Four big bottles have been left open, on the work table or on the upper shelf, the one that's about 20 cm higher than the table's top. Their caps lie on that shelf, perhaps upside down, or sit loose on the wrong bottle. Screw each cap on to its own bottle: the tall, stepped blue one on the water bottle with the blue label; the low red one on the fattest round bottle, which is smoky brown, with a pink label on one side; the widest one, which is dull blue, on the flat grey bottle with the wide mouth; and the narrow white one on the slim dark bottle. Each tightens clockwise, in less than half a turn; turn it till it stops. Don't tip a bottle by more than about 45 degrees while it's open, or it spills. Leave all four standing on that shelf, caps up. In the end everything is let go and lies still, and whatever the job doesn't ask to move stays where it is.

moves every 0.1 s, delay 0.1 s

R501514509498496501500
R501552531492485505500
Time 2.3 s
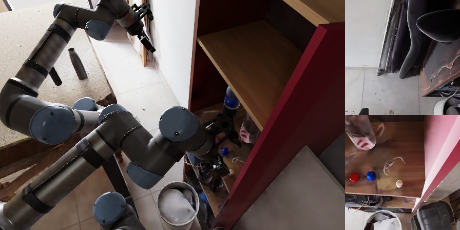C553 R536673339543588520540501408087 L474672479543588519539500408088

R495603557484470510500
R494597553485472509500
R480634563479461512500
R480604546484470509500
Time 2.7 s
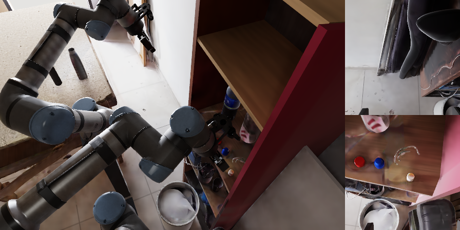C553 R535697353531593517561493421087 L474672479543588519539500408088

R466627546481462512500
R471597532485471509500
R462606527484467510500
R463592519486471509500
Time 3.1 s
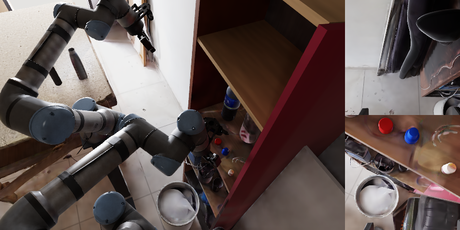C553 R529720361521597511579490439087 L474672479543588519539500408088

R471568512490478507500
R480545506493486505500
R488525503496492503500
R494512501498496501500
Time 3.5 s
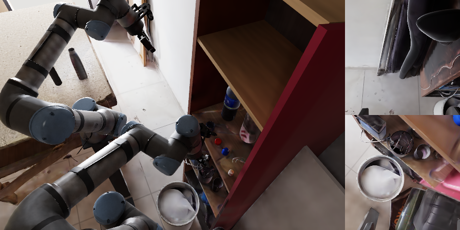C553 R522736364514599506589490455087 L474672479543588519539500408088

R497506501
R498503500
hold
hold
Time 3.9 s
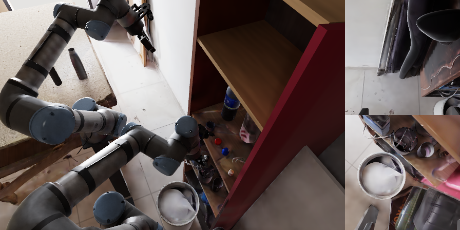C553 R521737364514599505590490457087 L474672479543588519539500408088

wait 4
R505498501500499500500
R515495501498497501500
R531492502497493503500
R550491502495489505500
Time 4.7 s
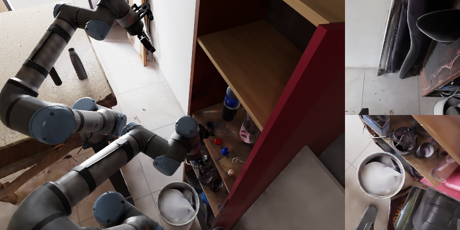C553 R523737364514599505590490458087 L474672479543588519539500408088

R568492499495485507500
R583495494495483508500
R592500488495481509500
R593506482497482509500
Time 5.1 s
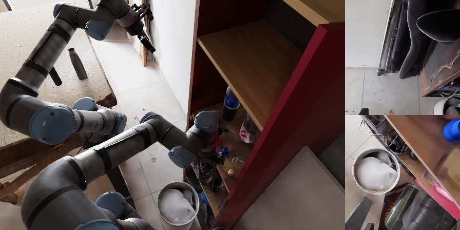C553 R539735364508600501595493470087 L474672479543588519539500408088

R585510479498484508500
R567510480499487507500
R545508485499491505500
R527506491500495503500
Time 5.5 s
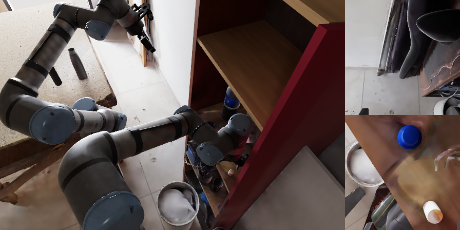C553 R558737359501600500598499482087 L474672479543588519539500408088

R514503495500497502500
R507502498
R503501499
hold
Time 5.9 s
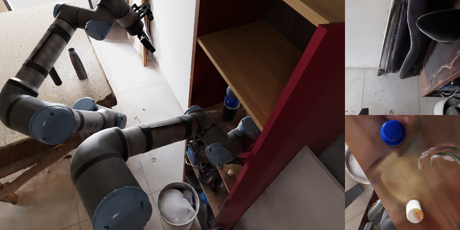C553 R562737358500600500599500485087 L474672479543588519539500408088

hold
hold
hold
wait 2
R500506501500501499465
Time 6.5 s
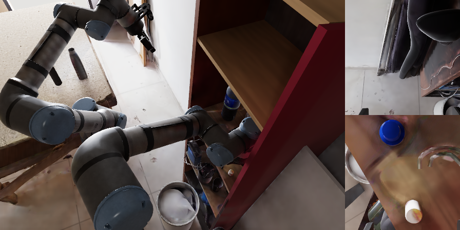C553 R562737358500600500599501485087 L474672479543588519539500408088

R500512501500501499465
R501518500500501499465
R500518500
R500519500500500500461
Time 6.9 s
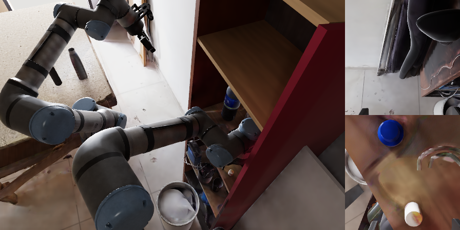C553 R562740358500600500599500484057 L474672479543588519539500408088

R500521500500500500477
R500523500500500500488
R500519500500500500488
R500514499500500500460
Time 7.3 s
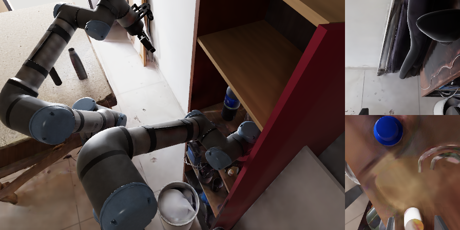C553 R562745359500600500599500484040 L474672479543588519539500408088

R500509499500500500460
R499505499499500500460
R499503499499500500460
R499502499499500500469
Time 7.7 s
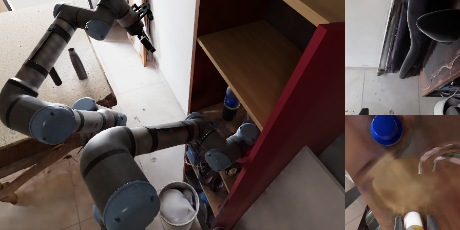C553 R562747358500600500599500484022 L474672479543588519539500408088

R499501500500500500478
R499501500500500501478
R499501500500500501478
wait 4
R497495500500498500490
R494489500500496500490
R483477500500490500490
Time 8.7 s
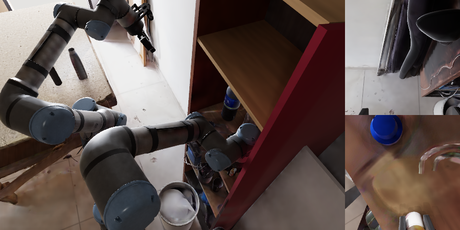C553 R562747358500600500599500485022 L474672479543588519539500408088

R473467501500484500490
R461460502500477500490
R452457502500472500490
R446456502500469500490
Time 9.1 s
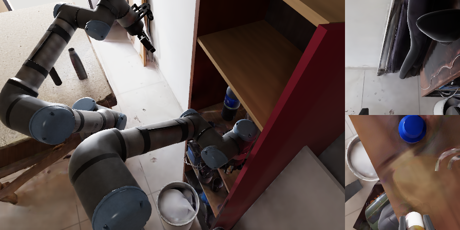C553 R555739359500600500600500499022 L474672479543588519539500408088

R443456502500467500490
R442456504500466500490
R443456506500465500490
R447456514500465500490
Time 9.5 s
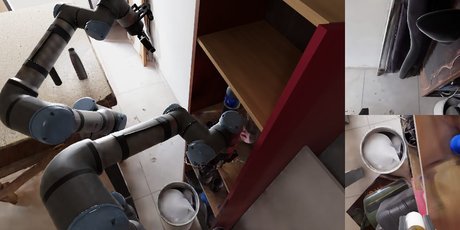C553 R542728360500600500596500526022 L474672479543588519539500408088

R450455521500465500490
R455455529500465500490
R459453536501465500490
R461452540501465500490
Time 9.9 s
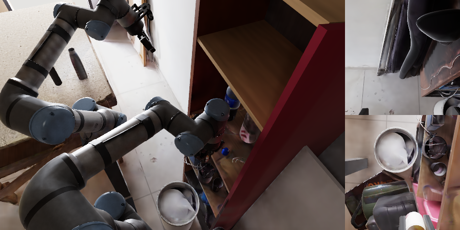C553 R529717366500600499583501556022 L474672479543588519539500408088

R462452543501464500490
R462452544501464500490
R462452545501464500490
R462452545501465500490
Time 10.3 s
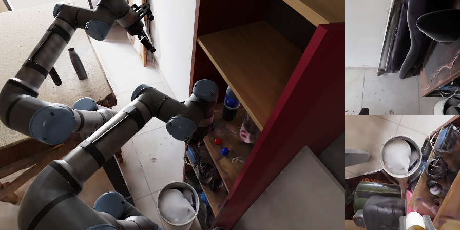C553 R520706376500600500562501578022 L474672479543588519539500408088

R462452545500465500490
R462452544500465500490
R462452544500465500490
R463452543500465500490
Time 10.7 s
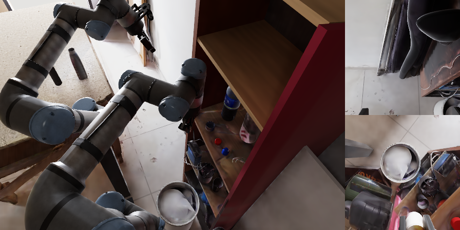C553 R512696386500600500541501591022 L474672479543588519539500408088

R464451543500465500490
R465448541501465500490
R466446539501465500490
R467444538501464500490
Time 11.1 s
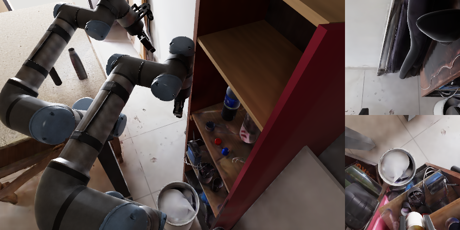C553 R503684396500600500513500599022 L474672479543588519539500408088

R468443537500464500490
R469444536500465500490
R471445534500466500490
R476453528500472500490
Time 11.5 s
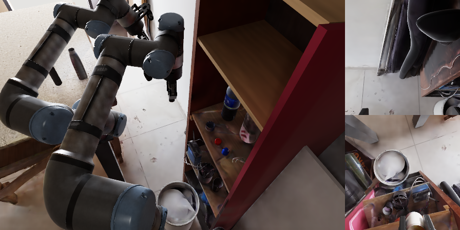C553 R496671405500600500483500599022 L474672479543588519539500408088

R480461523500477500490
R486474515500485500490
R491483509501491500490
R495491505501495500490
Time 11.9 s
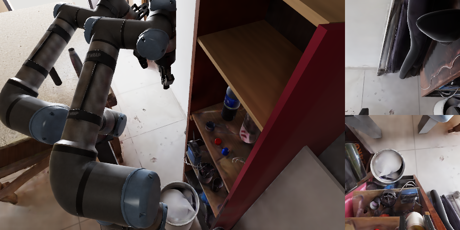C553 R491663410500600499466500594022 L474672479543588519539500408088

R498495502
R499497501
R499498501
R499498500
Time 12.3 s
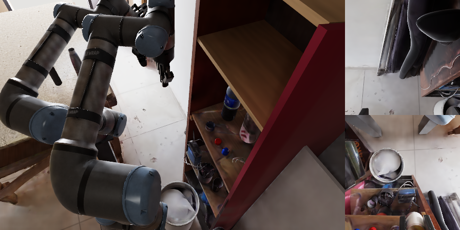C553 R491662411500600500464500593022 L474672479543588519539500408088

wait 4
L500500503
L499502512501497500500
L497504526502494499500
L494507545503490498500
L489511563504486498500
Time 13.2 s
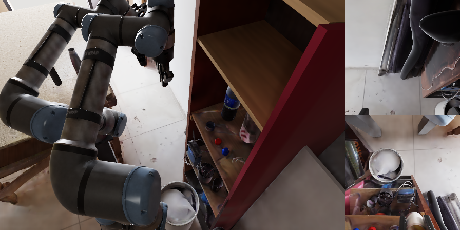C553 R491661411500600500464499593022 L474673483543588521541501409088

L482515582505482497500
L472518598506478497500
L461522611508474497500
L447525621509471496500
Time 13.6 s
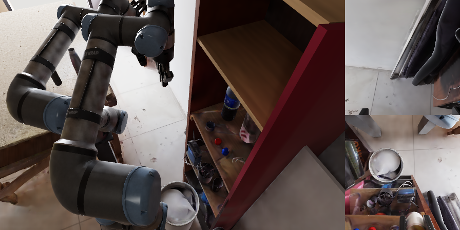C553 R491661411500600500464499593022 L470676503541586531555504417088

L454520595507477497500
L442523599508475497500
L427526602509472497500
L438521581507477498500
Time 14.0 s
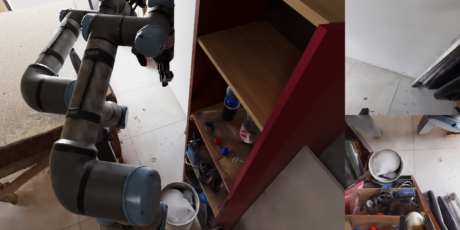C553 R491661410500600500464499593022 L457681528535582545572508431088

L421525587509474497500
L403528588510471497500
L419523570508476498500
L399527572510472498500
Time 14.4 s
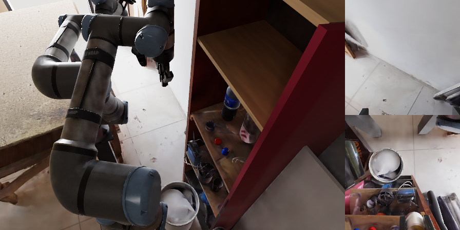C553 R491661410500600500464500593022 L435688551524577560587511451088

L382530568511469498500
L402524553509475499500
L384527549510471499500
L370530541511469499500
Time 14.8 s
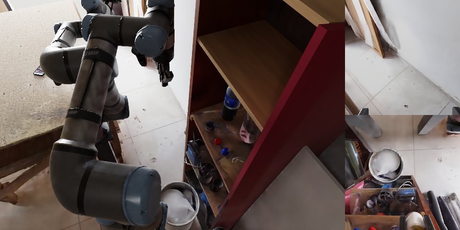C553 R491661410500600500464500593022 L409694566510571570596513473088

L393524530509475500500
L378527523511472500500
L368528512512470500500
L393522506510475500500
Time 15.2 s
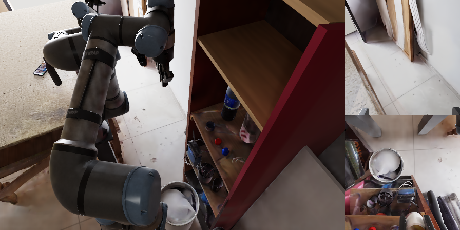C553 R491661410500600500464500593022 L380701572493564576599514498088

L382524497511473501500
L376524486511471501500
L401519486509477501500
L394520476510475502500
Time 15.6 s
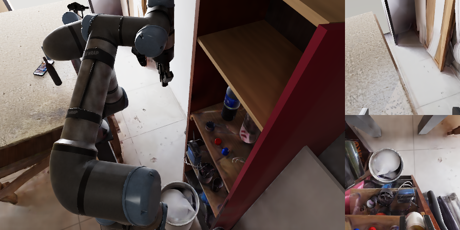C553 R491661410500600500464500593022 L353706571475557578597514521088

L393520466510474502500
L389520457511472503500
L389520448511472503500
L397518444511473504500
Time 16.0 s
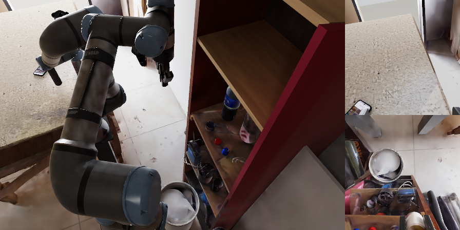C553 R491661411500600500464500593022 L330710563459551576591513540088

L409516442510475504500
L423513445509478504500
L437511450508481503500
L452508459506485503500
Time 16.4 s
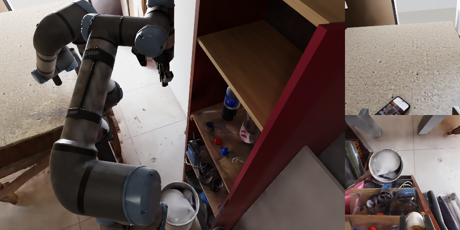C553 R491661411500600500464500593022 L307714549442543569579512560088

L466506469505489502500
L479504480503493501500
L488502488502496501500
L494501494
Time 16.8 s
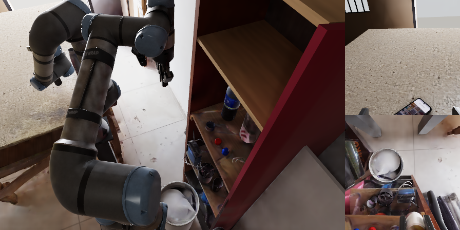C553 R491661411500600500464500593022 L301715543436540566575511565088

L497501497
L498501498
hold
hold
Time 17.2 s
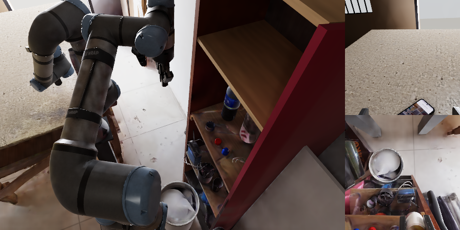C553 R491661411500600500464500593022 L301715542436539566574511566088

hold
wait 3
L500502501
L499509502500498500500
L498518504501496500500
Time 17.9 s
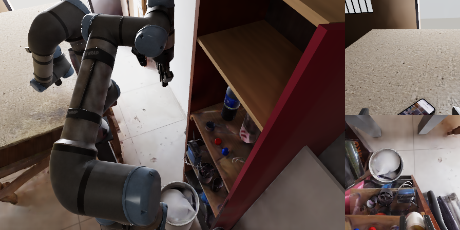C553 R491661411500600500464500593022 L300716542435539566574511566088

L497530506502494500500
L498542507503492501500
L500552506504490501500
L505561504505489502500
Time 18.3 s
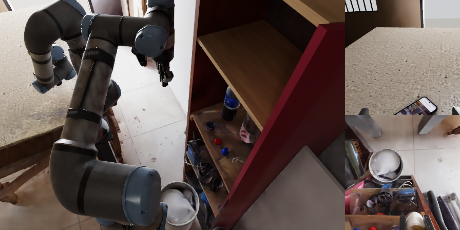C553 R491661411500600500464500593022 L300723543432538563570510570088

L511567500507487502500
L517569495508487502500
L523569489509487502500
L527566484509487502500
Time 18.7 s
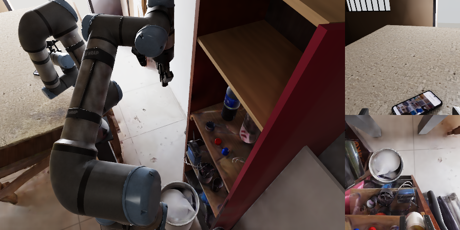C553 R491661411500600500464500593022 L302739543425534557563507578088

L530560480509488502500
L530552478508489502500
L527542479507491502500
L521530483505493502500
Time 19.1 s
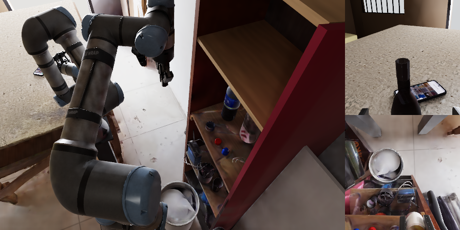C553 R491661411500600500464500593022 L309754539419528552554502584088

L514519488504496501500
L508511493502498501500
L504506497
L502503499
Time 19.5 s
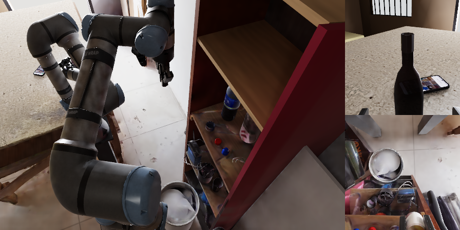C553 R491661411500600500464500593022 L312758536417526550552500586088

hold
hold
hold
hold
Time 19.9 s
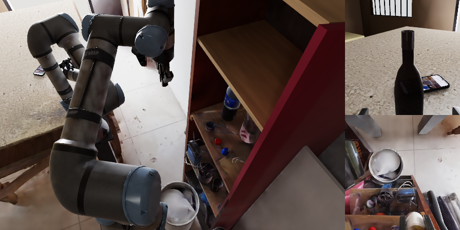C553 R491661411500600500464500593022 L312759536417526550552500586088

hold
L495500503500500500489
L490501507500500500489
L486502510500500500489
L482502511
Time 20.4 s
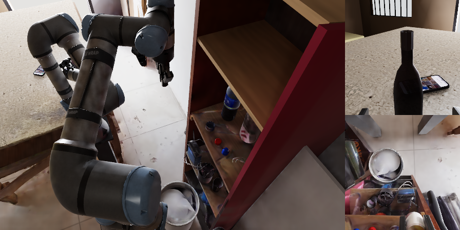C553 R491661411500600500464500593022 L311759537417526550552500586077

L480501512500500500494
L479501513500500500494
L478500513500500500494
L478500513
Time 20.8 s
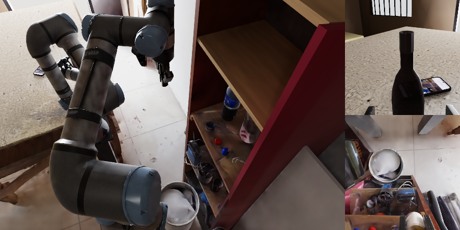C553 R491661411500600500464500593022 L307760540417526550552500586072

L478500513
L480499511
L480499511
L480499511
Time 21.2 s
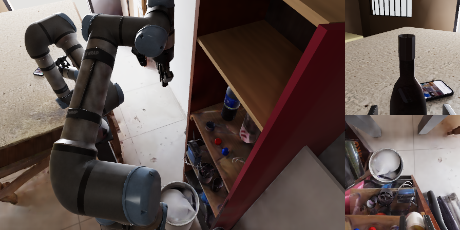C553 R491661411500600500464500593022 L302760543417526550552500586071

L479499512
L484499509500500500460
L489499506500500500460
L493499503500500500460
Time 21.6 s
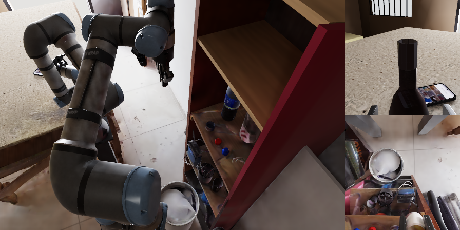C553 R491661411500600500464500593022 L298760545417526550552500586071

L496499502
L497498501500500500460
L498499500500500500460
L499499500500500500460
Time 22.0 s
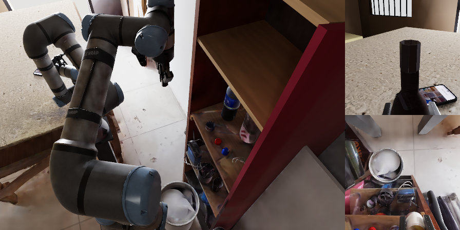C553 R491661411500600500464500593022 L297760546417526550552500586043

L500499499500500500460
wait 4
L501492500
L501484500
L503466499
L505450498
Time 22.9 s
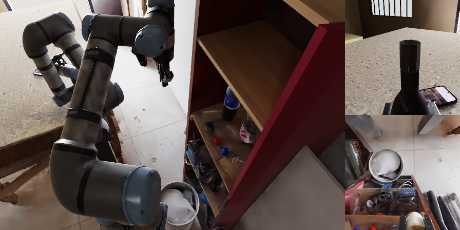C553 R491661411500600500464500593022 L297757545417526550552500586043

L509434495
L513423493
L516420491
L517419490
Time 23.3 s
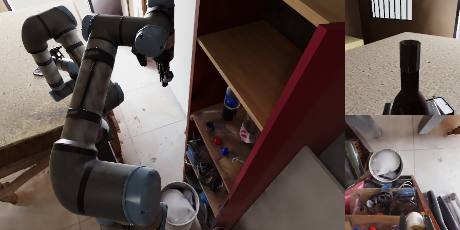C553 R491661411500600500464500593022 L299741544417526550552500586043

L515432491
L513444493
L509463495
L506478497
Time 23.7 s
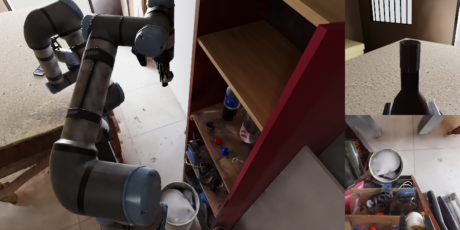C553 R491661411500600500464500593022 L302724542417526550552500586043

L503489499
L502495500
L501498500
hold
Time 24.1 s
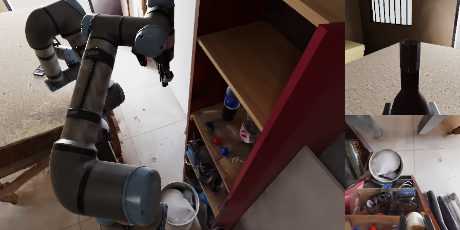C553 R491661411500600500464500593022 L303722542417526550552500586043

hold
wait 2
L507500501
L528500501500499499490
L557498500500499498490
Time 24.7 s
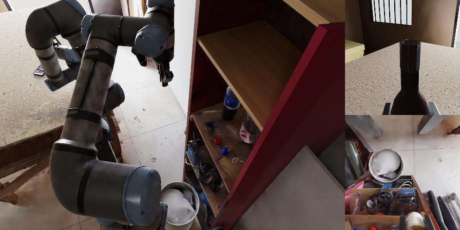C553 R491661411500600500464500593022 L304722542417526550552500586043

L588496494
L613494484500500498490
L627491470
L601492472
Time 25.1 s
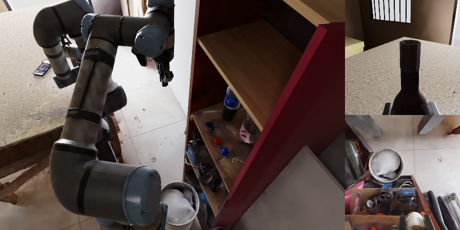C553 R491661411500600500464500593022 L326721541418528549551499586043

L598490461
L588489455500500502490
L580488452
L563490457500501503490
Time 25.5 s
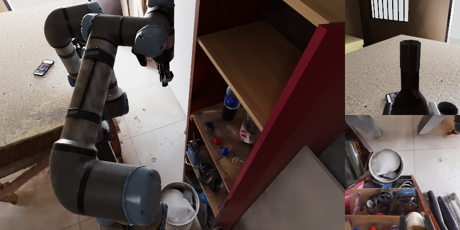C553 R491661411500600500464500593022 L350718532418528549551499586043

L542492469
L524495480
L512498490
L505499495
